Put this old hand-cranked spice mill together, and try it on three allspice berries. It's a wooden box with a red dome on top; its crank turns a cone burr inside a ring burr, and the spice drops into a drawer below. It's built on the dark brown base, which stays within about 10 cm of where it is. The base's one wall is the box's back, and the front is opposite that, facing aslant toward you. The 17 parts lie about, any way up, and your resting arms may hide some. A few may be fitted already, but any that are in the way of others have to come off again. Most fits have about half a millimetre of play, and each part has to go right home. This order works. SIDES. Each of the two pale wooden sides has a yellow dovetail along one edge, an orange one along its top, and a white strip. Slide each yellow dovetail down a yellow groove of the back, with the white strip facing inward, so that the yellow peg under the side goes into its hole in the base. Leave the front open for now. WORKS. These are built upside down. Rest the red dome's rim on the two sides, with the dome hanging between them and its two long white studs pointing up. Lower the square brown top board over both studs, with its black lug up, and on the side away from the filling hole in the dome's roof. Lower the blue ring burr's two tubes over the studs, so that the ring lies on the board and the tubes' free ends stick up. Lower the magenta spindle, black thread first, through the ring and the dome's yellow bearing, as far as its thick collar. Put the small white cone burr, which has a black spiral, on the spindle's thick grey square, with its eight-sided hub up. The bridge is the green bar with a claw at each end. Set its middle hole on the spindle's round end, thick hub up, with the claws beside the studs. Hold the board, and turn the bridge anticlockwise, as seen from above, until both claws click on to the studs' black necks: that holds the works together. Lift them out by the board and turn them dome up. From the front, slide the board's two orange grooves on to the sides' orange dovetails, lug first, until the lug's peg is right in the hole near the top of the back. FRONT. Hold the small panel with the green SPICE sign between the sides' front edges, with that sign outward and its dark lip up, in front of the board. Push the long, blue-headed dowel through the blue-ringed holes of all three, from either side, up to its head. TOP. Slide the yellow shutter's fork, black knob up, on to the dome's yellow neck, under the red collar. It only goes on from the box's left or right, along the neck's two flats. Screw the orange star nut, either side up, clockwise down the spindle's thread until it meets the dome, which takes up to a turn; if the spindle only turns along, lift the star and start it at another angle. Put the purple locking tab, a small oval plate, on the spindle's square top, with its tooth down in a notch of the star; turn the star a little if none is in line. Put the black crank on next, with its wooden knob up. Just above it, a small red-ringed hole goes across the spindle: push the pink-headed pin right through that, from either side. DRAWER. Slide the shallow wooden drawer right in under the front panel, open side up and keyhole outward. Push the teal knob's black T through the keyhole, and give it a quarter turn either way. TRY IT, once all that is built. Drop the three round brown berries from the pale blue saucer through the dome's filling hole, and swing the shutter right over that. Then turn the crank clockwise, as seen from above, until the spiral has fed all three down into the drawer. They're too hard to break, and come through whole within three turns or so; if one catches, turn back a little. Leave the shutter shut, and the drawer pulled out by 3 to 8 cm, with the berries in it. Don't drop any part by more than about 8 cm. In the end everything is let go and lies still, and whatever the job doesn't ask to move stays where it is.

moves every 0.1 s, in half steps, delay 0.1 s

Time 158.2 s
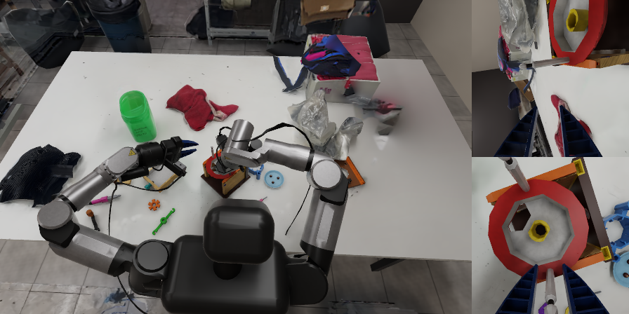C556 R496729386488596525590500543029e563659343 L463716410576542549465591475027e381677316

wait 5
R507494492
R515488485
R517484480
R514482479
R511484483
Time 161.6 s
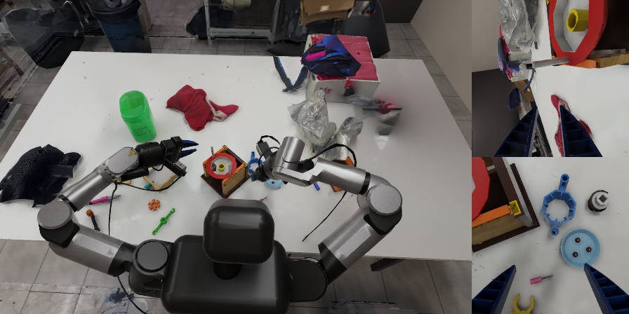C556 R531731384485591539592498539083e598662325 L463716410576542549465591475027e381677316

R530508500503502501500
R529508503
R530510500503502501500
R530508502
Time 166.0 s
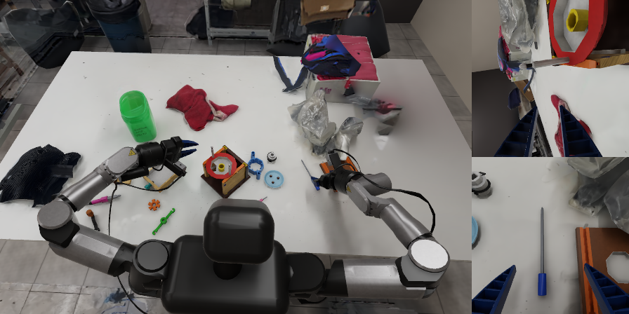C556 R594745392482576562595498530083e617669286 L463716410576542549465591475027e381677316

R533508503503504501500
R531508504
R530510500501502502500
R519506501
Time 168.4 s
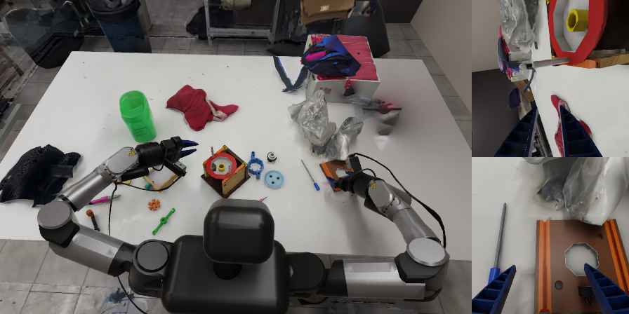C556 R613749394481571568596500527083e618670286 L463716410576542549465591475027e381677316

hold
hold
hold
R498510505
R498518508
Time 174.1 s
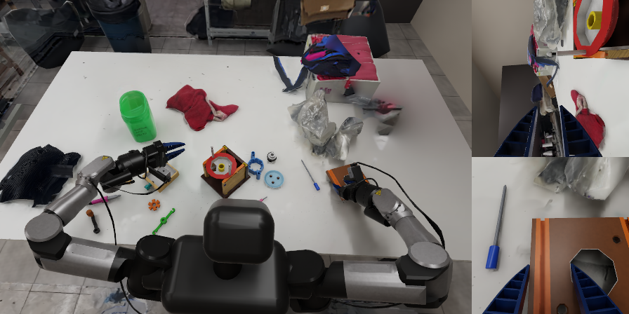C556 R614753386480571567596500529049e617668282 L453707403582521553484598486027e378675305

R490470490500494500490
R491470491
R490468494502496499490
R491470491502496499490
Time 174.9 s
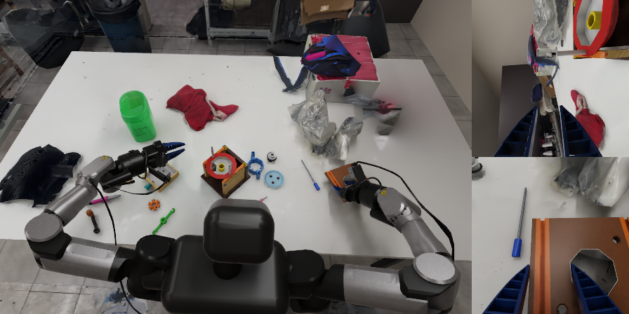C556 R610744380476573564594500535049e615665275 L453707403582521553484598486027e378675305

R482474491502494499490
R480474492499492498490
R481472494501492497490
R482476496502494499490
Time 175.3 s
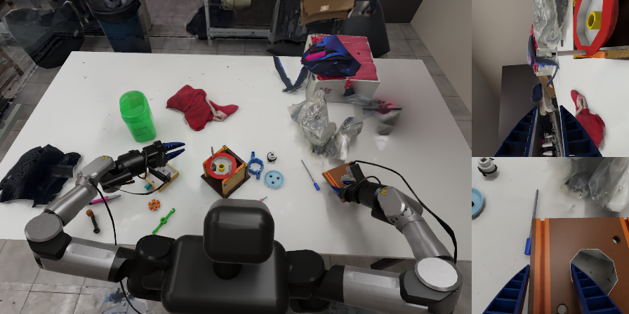C556 R606740378474574562592500539049e614663273 L453707403582521553484598486027e378675305

R481478494502494499490
R478478496502494499490
R476476497500492500490
R476476497499492498490
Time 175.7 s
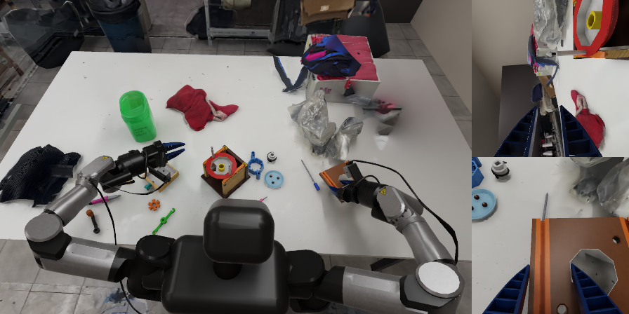C556 R602737376471574560590500543049e614662271 L453707403582521553484598486027e378675305

R476474497501494497490e493488495
R475476495502492499490
R477480492500492500490
R482482496
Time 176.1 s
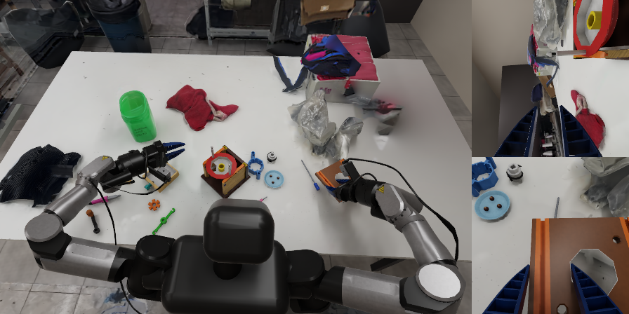C556 R597733374469575558588500548049e613661270 L453707403582521553484598486027e378675305

R477480499502494499490
R474480498501492497490
R474478498502492499490
R474478498502494499490
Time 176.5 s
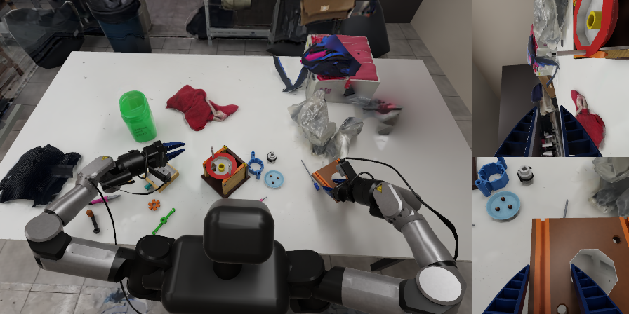C556 R594731373467576556586500551049e612660270 L453707403582521553484598486027e378675305

R474478498500494500490
R472480499502492499490
R472480499502492499490
R474482498502494499490
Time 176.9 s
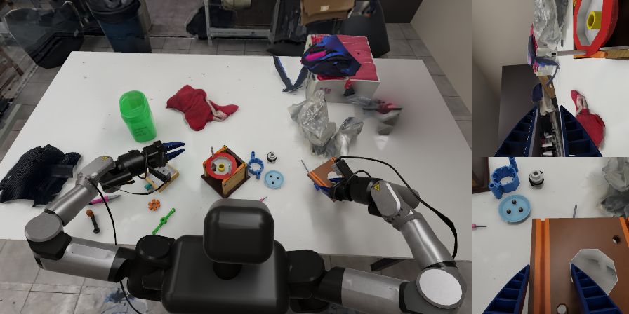C556 R588727372464576554584500555049e612660269 L453707403582521553484598486027e378675305

R476480501502494499490
R475482500502492499490
R471482502502492499490
R470482500500492500490
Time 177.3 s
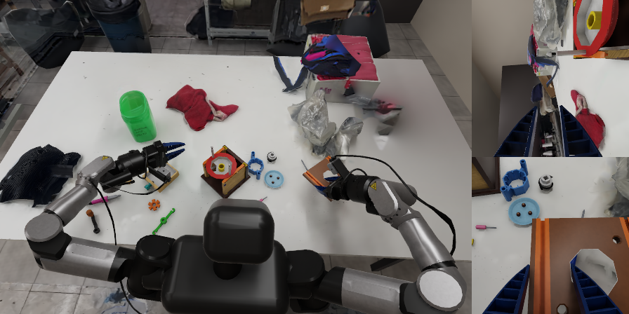C556 R583725371462576553581500558049e612660269 L453707403582521553484598486027e378675305

R469480501502492499490
R470482500502494499490e496490505
R470482498502492499490e496490505
R477486499500494500490
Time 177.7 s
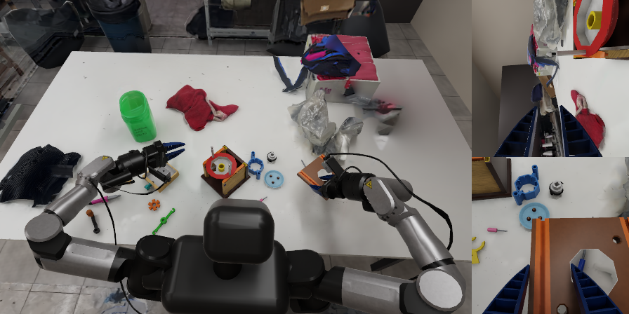C556 R578722371460576551578500562049e612659270 L453707403582521553484598486027e378675305

R475486500500494500490
R470486500500494500490
R469486501502492499490
R469486501502492499490
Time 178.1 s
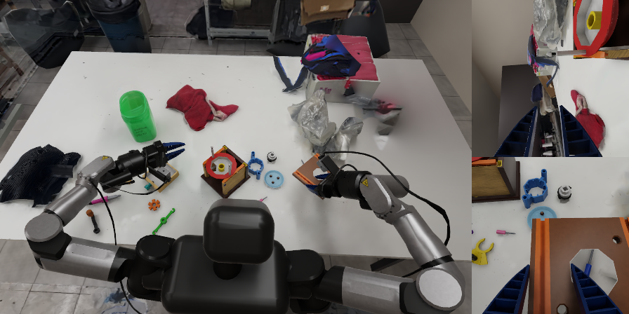C556 R573719370458577549576500565049e612659271 L453707403582521553484598486027e378675305

R470486500502492499490
R470484500502492499490
R470484503500494500490
R471484502502494499490
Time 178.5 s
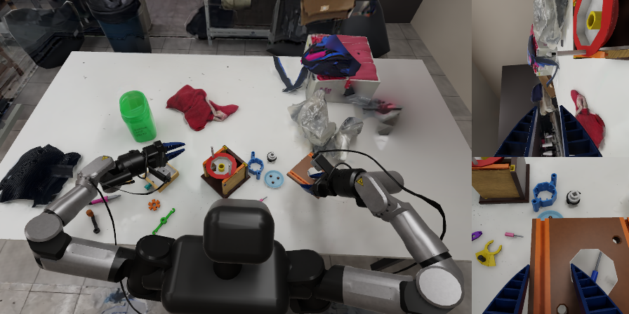C556 R567718370457577546573500568049e612659273 L453707403582521553484598486027e378675305

R471484502502492499490
R471484502502492499490
R470484503503494501490
R470484503503494501490
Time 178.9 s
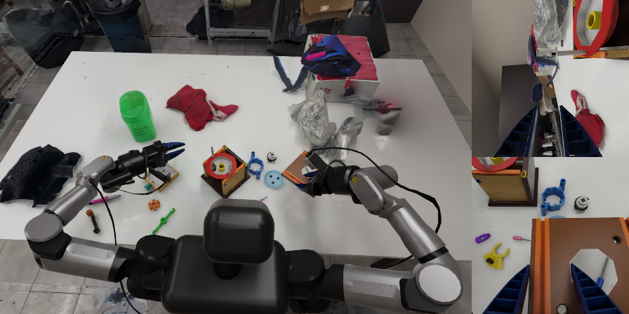C556 R562715370455578544570500571049e613660276 L453707403582521553484598486027e378675305

R469486501502492499490
R469484501502492499490
R469484501503492501490
R471486502503494501490
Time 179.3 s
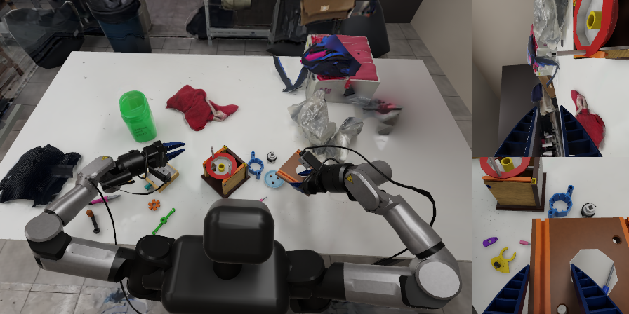C556 R556713369453578542567500574049e614661280 L453707403582521553484598486027e378675305

R471486502502494499490
R470486503502492499490
R467484502503492501490
R470484503503494501490
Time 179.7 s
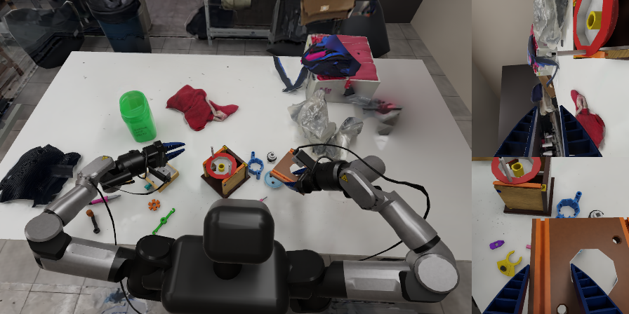C556 R552712369452578540564500577049e615662283 L453707403582521553484598486027e378675305

R470484503503492501490
R469484501501492502490
R470484503503494501490
R472484503503494501490
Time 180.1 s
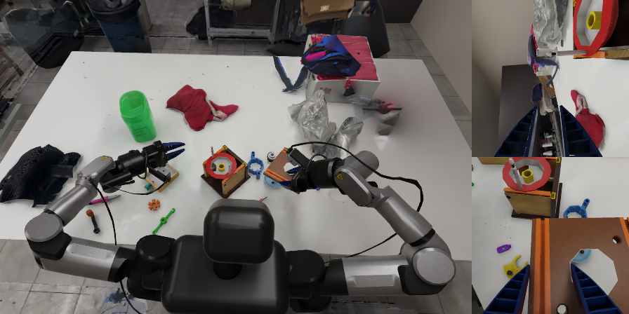C556 R545710369449577538561501579049e615664289 L453707403582521553484598486027e378675305

R471486502502492499490
R470486503503492501490
R467482502503492501490
R468484503503494501490
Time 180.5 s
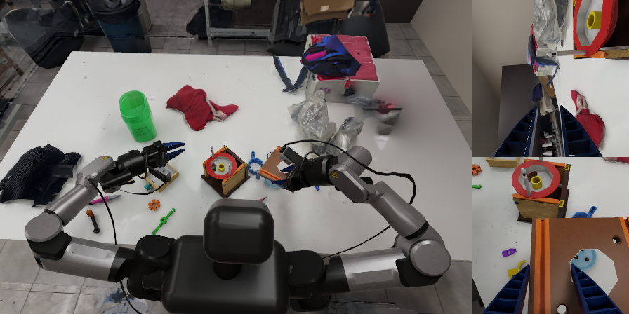C556 R540708369448578535557501582049e615666294 L453707403582521553484598486027e378675305

R466484504503492501490
R470484503503492501490
R468482503503494501490
R471484502503494501490e494516535
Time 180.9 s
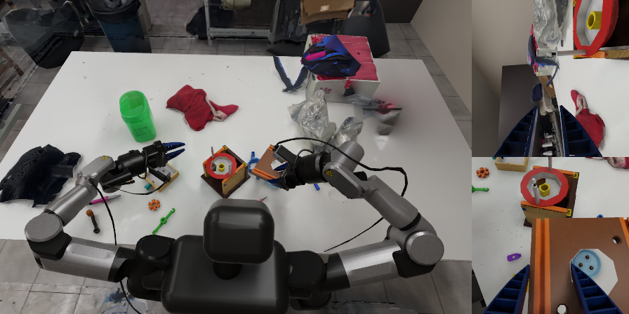C556 R534706369446578533554501584049e615668301 L453707403582521553484598486027e378675305

R470486503503492501490e494516535
R471490504501492502490
R468488503501492502490
R470488503501494502490
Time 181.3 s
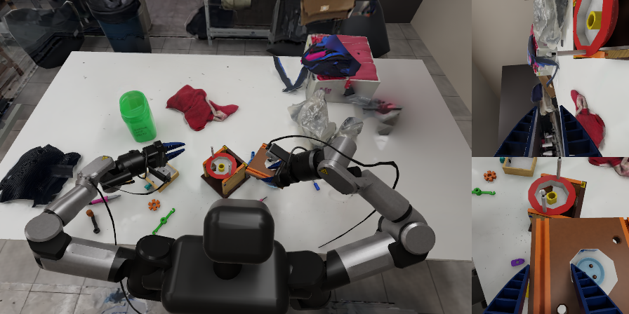C556 R529705370445577531550501587049e613671307 L453707403582521553484598486027e378675305

R468488503503494501490
R468488503503494501490
R468488503501492502490
R474490502501492502490
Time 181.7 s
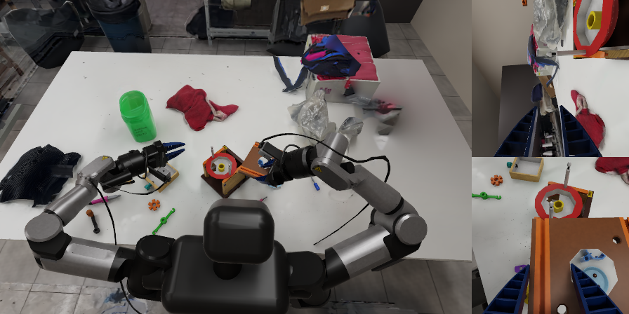C556 R523703370443577529546501589049e610672314 L453707403582521553484598486027e378675305

R472492503501494502490
R471492504503494501490
R469492505503492501490
R469492505501492502490e483488520
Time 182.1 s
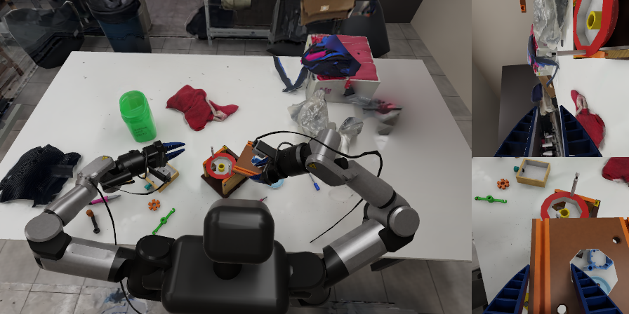C556 R517702371441576526542501591049e608672319 L453707403582521553484598486027e378675305

R469492505501492502490e483486518
R469490505503492501490
R467490506503492501490
R472492506501494502490
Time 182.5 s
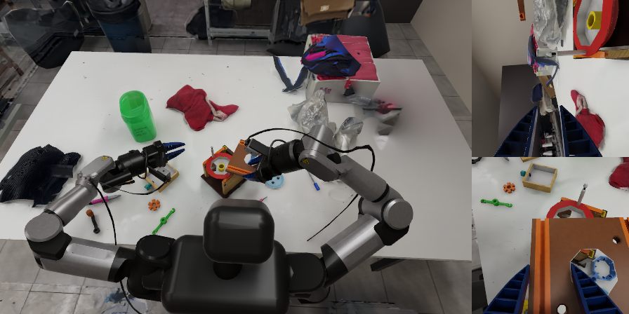C556 R511701372439576523537501593049e604671323 L453707403582521553484598486027e378675305

R474494507501492502490
R472496508503492501490
R469498510501492502490e482492517
R469498510501490502490e481490515
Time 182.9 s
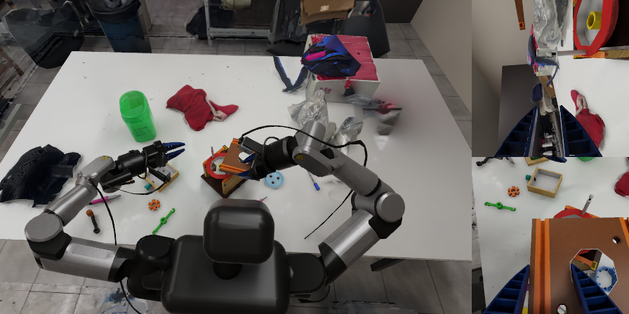C556 R506701373437575520532501595049e601672328 L453707403582521553484598486027e378675305

R470496511501492502490
R468496508502492504490
R468496508504492503490
R475498509503494501490
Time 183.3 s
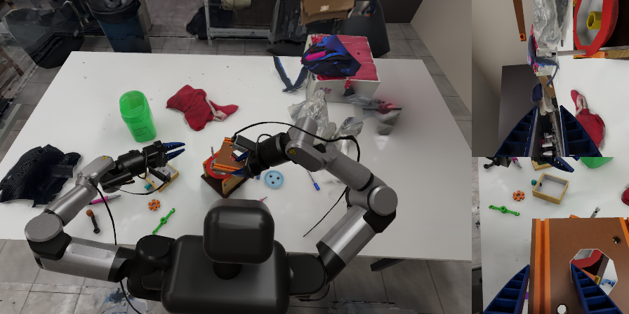C556 R500701375435574517527501596049e597671331 L453707403582521553484598486027e378675305

R476500510501492502490
R475504513502492504490
R473506514502492504490
R475508513501492502490
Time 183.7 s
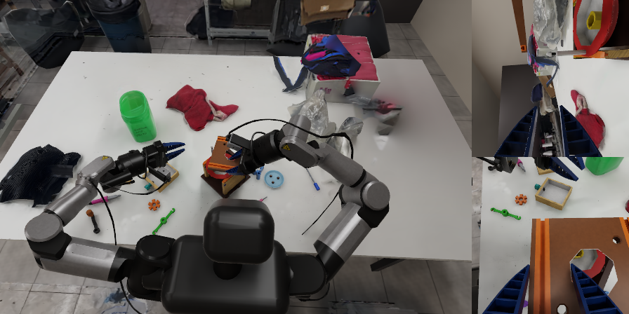C556 R496702377433573514521501598049e593672335 L453707403582521553484598486027e378675305

R477506512501492502490e482496512
R479506511501494502490e484494508
R481502510501494502490
R482502509501494502490
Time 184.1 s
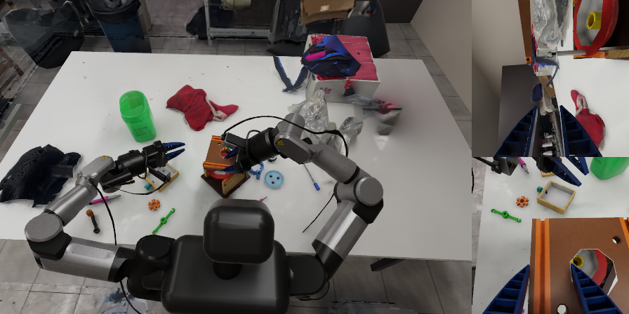C556 R492704379432572511516501599049e590673337 L453707403582521553484598486027e378675305

R484502508
R490500503501498502490
R493502504501496502490
R491504505
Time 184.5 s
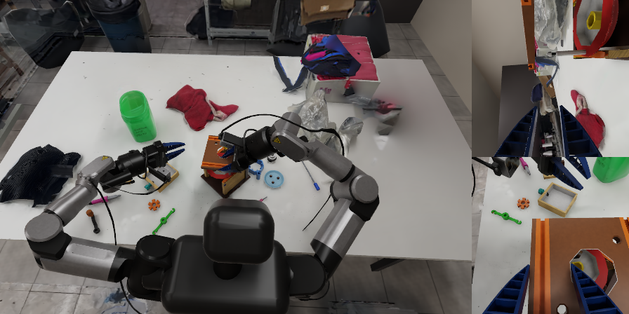C556 R490704380431572509514501599049e588673339 L453707403582521553484598486027e378675305

R491506505
R493506504501498502490
R494506506
R494506506502498499490e496492500
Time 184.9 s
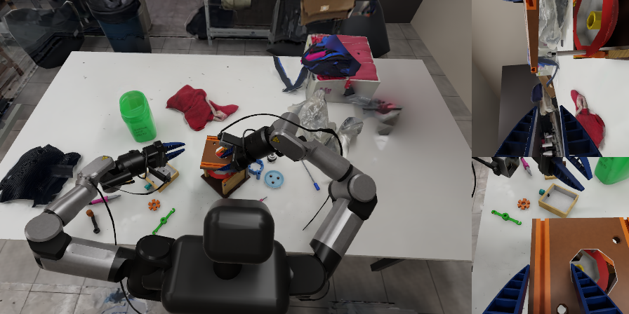C556 R488706381430571508513501599049e587674340 L453707403582521553484598486027e378675305

R494504506502496499490e496492500
R493502504
R493502504
R492504502501498502490
